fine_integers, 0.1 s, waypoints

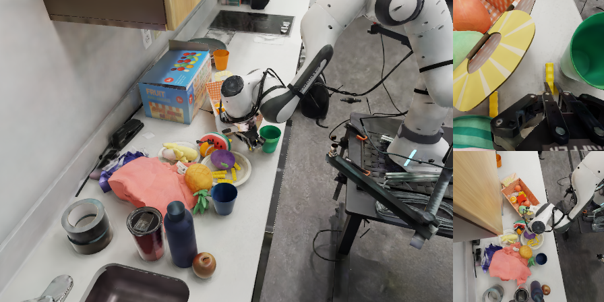R 555 164 22, -12 -34 -93, -94 33 0, 11. Camera 378 1057 850, 21 -70 -68, -96 -29 -1
55476,16362,2188,16298,-23045,3047,1148

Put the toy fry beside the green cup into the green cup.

55738,16870,4092,16304,-23043,2993,0
